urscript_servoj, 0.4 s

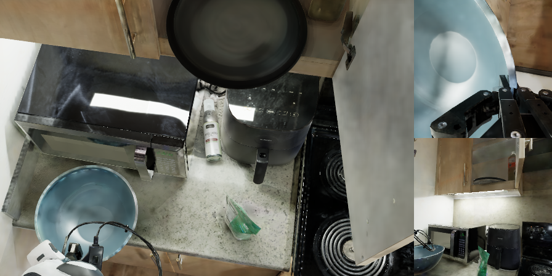R joints 23 4 24 -145 -41 155 -6, 347 352 107, 31 -3 -95, -95 -1 -31, 6. Camera 162 -20 1532, 38 3 -92, 9 -100 0
servoj([0.4045, 0.0696, 0.4177, -2.5339, -0.7183, 2.7006, -0.1020])
rq_move(239)

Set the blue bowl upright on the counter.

servoj([0.4017, 0.1161, 0.4057, -2.4996, -0.7802, 2.7186, -0.0311])
rq_move(254)
